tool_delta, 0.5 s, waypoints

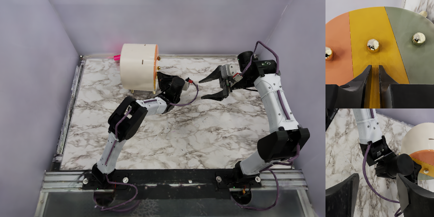R 160 632 440, -98 18 -7, -13 -34 93, 59. L -10 821 665, -17 19 97, -2 98 -20, 11. Camera 962, 0 87 49, 100 0 0

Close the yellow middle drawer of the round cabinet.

R500500500500500500501 L527488485500497500539
